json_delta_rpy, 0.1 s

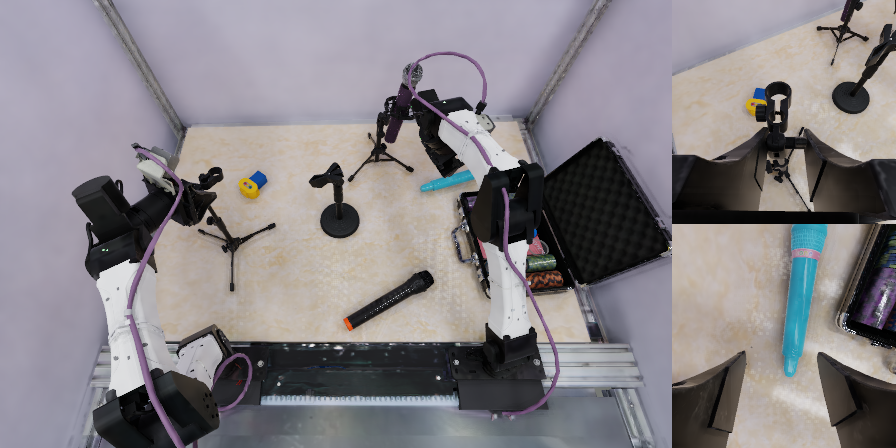R 499 -249 109, 31 -54 -78, -92 -39 -10, 70. L 301 317 276, 84 -47 -27, -49 -87 0, 38. Camera -109 18 862, 49 3 -87, 0 -100 -4

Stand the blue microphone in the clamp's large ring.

{"right": {"position": {"x": 2.3, "y": -3.1, "z": -1.6}, "rotation": {"roll": 0.2, "pitch": 0.1, "yaw": -0.7}}, "left": {"position": {"x": 0.1, "y": 0.4, "z": -0.2}, "rotation": {"roll": -0.1, "pitch": -0.1, "yaw": 0.1}, "grip": 0.29}}
